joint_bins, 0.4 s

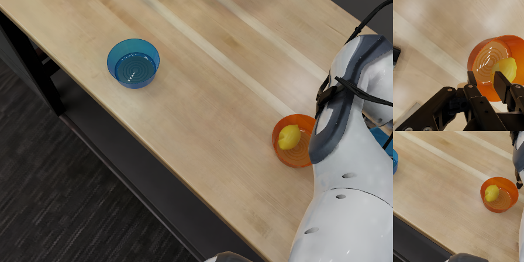R joints -11 35 14 -79 6 105 -37, 674 51 102, -18 22 -96, -56 78 28, 30. Camera 204 39 1002, 31 25 -92, 62 -78 0

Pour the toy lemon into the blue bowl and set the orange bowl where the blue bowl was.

128 128 128 129 128 127 128 87
